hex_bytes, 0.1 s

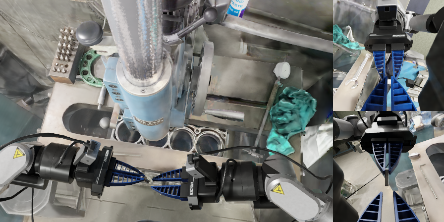R -22 725 47, -96 30 0, 11 36 93, 16. L -67 703 61, 98 9 -18, -13 -37 -92, 5. Camera 878, 0 95 31, 100 0 0

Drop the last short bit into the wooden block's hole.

800800800800800800D7F80F8057EB800800800FFF
